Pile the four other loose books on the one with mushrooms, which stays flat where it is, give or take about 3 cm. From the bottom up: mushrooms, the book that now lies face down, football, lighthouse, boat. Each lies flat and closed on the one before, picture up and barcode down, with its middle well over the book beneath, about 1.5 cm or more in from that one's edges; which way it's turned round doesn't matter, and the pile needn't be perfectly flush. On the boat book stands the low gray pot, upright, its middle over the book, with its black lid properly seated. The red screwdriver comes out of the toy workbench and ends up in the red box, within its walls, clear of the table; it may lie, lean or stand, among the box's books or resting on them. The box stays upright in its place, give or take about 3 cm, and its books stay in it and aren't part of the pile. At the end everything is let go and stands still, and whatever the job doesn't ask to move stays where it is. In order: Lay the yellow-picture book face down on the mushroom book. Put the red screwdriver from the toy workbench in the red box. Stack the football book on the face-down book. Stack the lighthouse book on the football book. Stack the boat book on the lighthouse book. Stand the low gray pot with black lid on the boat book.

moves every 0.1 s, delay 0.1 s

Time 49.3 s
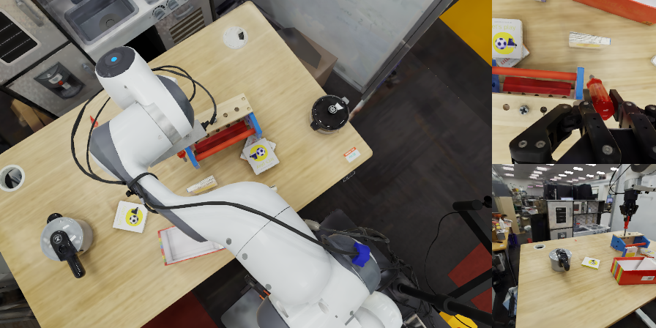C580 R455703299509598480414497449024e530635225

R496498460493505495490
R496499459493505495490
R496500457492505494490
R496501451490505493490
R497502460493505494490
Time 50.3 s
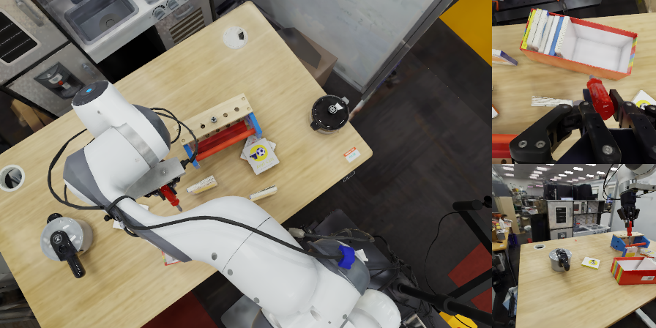C580 R450706268519588457412496453024e527636222

R497523462492505492490
R497526458491505492490
R498522465493505493490
R499526466494504493490
R501530466495504493490
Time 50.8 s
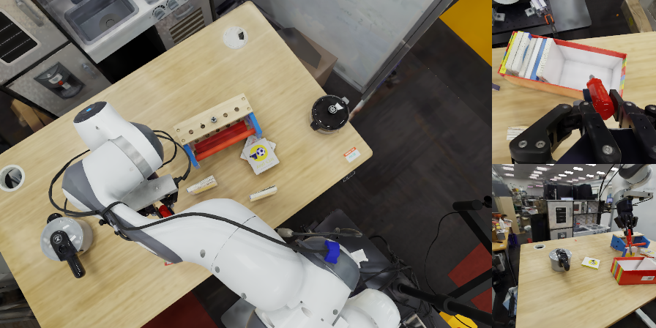C580 R448713256524581446410497456024e524637222

R502528470496504494490
R503536475498504495490
R504542481500504497490
R504535486502504498490
R505538486502504499490
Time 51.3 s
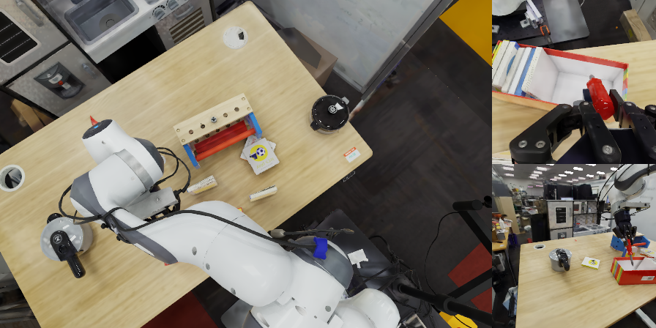C580 R449725248527577442410499457024e523638222

R506541485502503499490
R505533487502503499490
R506531487502502499490
R505529487
R506529486
